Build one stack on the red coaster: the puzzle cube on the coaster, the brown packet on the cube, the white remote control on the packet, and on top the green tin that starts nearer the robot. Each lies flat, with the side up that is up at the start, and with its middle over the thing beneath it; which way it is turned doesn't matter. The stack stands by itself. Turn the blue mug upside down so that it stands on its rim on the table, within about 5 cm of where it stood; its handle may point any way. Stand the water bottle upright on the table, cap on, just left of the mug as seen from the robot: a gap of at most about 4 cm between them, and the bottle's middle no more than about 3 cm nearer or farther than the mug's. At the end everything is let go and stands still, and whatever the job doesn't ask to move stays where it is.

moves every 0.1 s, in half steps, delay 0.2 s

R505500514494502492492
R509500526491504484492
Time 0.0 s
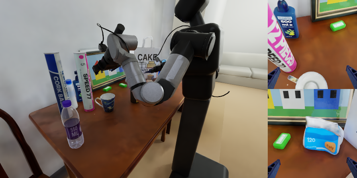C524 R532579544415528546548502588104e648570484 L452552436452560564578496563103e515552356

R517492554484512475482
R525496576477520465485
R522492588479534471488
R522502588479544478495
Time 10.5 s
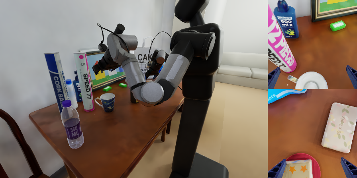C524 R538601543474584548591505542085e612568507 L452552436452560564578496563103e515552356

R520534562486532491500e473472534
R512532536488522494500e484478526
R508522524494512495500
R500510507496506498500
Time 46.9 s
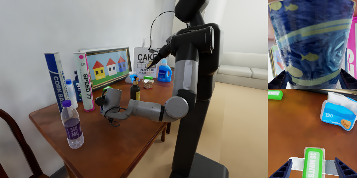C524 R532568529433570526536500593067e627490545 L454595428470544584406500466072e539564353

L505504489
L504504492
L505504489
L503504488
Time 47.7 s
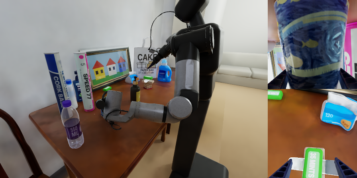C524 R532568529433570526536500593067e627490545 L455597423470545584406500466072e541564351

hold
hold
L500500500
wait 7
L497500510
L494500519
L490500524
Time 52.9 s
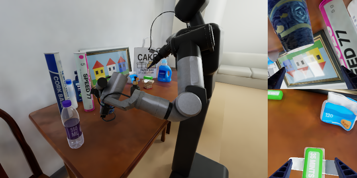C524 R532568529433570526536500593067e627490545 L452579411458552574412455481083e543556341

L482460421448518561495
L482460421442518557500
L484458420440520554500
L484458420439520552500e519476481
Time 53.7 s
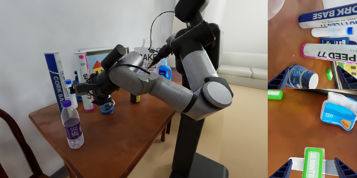C524 R532568529433570526536500593067e627490545 L445562378429555543478424561075e552543330

L483460423426518534500
L485462425428518533500
L480480443434518528500
L475498459439516522500e502498499
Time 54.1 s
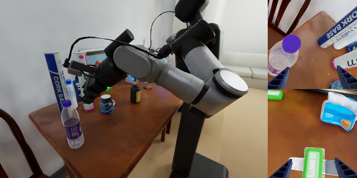C524 R532568529433570526536500593067e627490545 L441554361419554524505466594075e555537326

L479514485459510512500e492508503
L484518502478506507500
L492512506490504503500
L496504505
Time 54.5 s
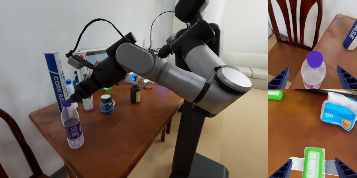C524 R532568529433570526536500593067e627490545 L437554355415550514514497599075e556535325

L498500504
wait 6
L494504502
L490508503
L481518504500500500495
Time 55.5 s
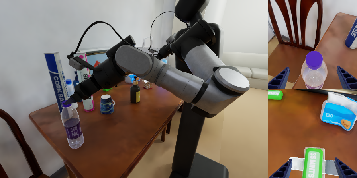C524 R532568529433570526536500593067e627490545 L436556356414550513516500599075e554536326

L475524506500500500495
L476524505502500499494
L477522502
L483514500
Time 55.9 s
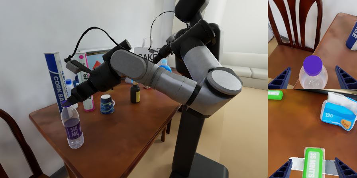C524 R532568529433570526536500593067e627490545 L432559358414550514516500599069e551537326

L491508501
L497504500
hold
hold
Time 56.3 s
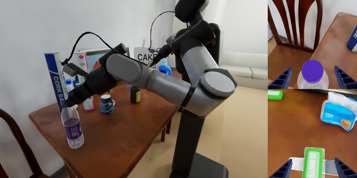C524 R532568529433570526536500593067e627490545 L430561358415550514516500599067e549538327

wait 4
L500500500500498500460
L500500500500498500460
L501500502500500500460
L500502500500500500466
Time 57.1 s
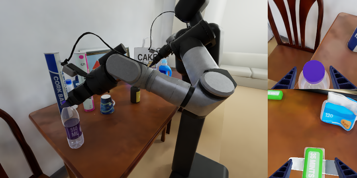C524 R532568529433570526536500593067e627490545 L429561358414550513515500599033e549538327

L500502500500500500469
L500502500500500500469
L500500500500500500469
L501490504
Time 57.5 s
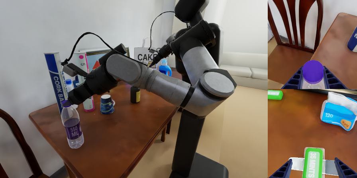C524 R532568529433570526536500593067e627490545 L429561358414550513515500599031e549538327

L503480510
L507468540500508500490
L508456566500514503490
L515462595500520503490
L519474615500526503490
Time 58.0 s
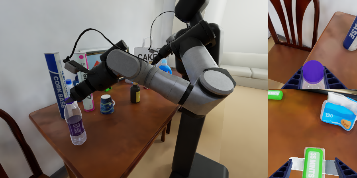C524 R532568529433570526536500593067e627490545 L432558365416551517519499598031e546537327

L523482627500530503490
L523484627500528503490
L516492617500526503490e457510516
L509500605500526503490e457512519
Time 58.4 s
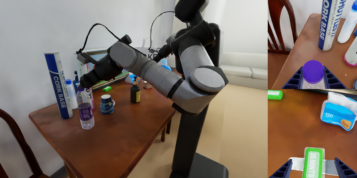C524 R532568529433570526536500593067e627490545 L436555386420551530535499594031e541536327

L500510582500524503490
L494514566501520504490
L492512543501514502490
L492504530501510502490
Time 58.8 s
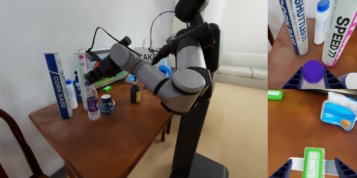C524 R532568529433570526536500593067e627490545 L438558407427551545552500585031e533537331

L492496513
L496492505
L497490502
L497490502
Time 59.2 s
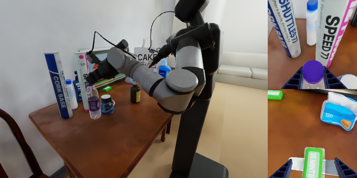C524 R532568529433570526536500593067e627490545 L437560410429551548555499583031e531538332

L497490502
L497490502
L497492502
L498494501
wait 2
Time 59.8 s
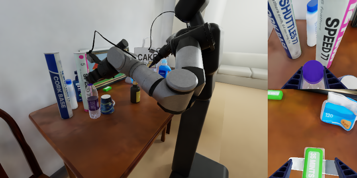C524 R532568529433570526536500593067e627490545 L437559410428550548556500583031e531537332

hold
hold
L500504500
L500510500
L500512500
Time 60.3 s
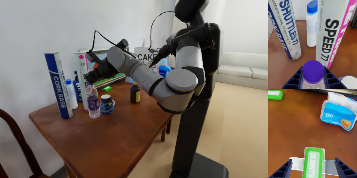C524 R532568529433570526536500593067e627490545 L437559410428550548556500583031e531537332

L500514497
L499512498
L500512497
L502510499
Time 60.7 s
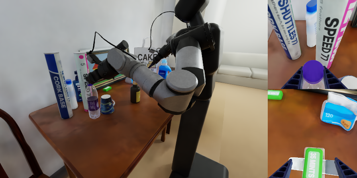C524 R532568529433570526536500593067e627490545 L437560410428550549556500583031e531538332

L502508499
L502506499
hold
hold
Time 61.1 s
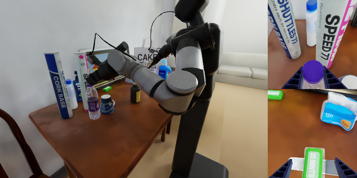C524 R532568529433570526536500593067e627490545 L437561410428550548556500583031e532539332

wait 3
L500502500500500500522
L500502500500500500522
L500502500500500500518
hold
hold
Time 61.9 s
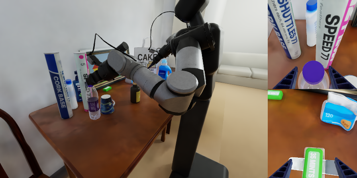C524 R532568529433570526536500593067e627490545 L437561410428550549556500583052e532539332

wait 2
L505492496
L510484493
L519466486
L527454480
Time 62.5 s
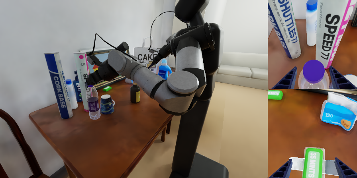C524 R532568529433570526536500593067e627490545 L437561410428550549556500583052e533538332

L533438478
L537430476
L533430478
L527436480
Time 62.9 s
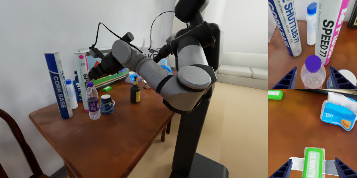C524 R532568529433570526536500593067e627490545 L444549405428550549556499583052e536534328

L519454486
L513470491
L508486497
L502494499
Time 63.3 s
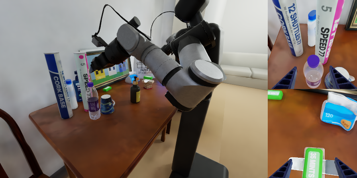C524 R532568529433570526536500593067e627490545 L448540402428550549556499583052e538530326

hold
hold
hold
hold
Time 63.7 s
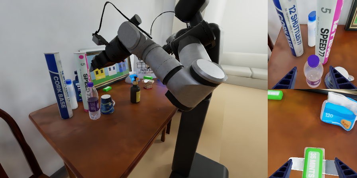C524 R532568529433570526536500593067e627490545 L449539402428550549556500583052e539530326

hold
hold
hold
hold
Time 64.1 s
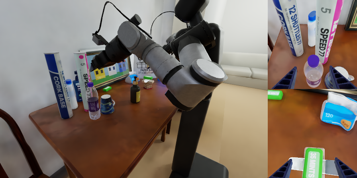C524 R532568529433570526536500593067e627490545 L449539402428550549556500583052e538530326

hold
hold
hold
hold
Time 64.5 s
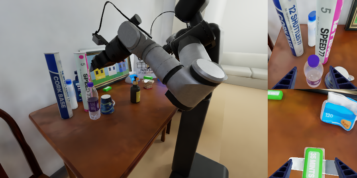C524 R532568529433570526536500593067e627490545 L449539402428550549556500583052e538530326

hold
hold
hold
hold
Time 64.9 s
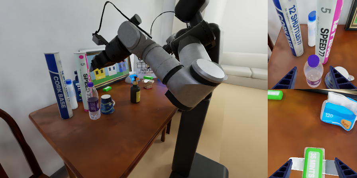C524 R532568529433570526536500593067e627490545 L449539402428550549556500583052e538530326

done
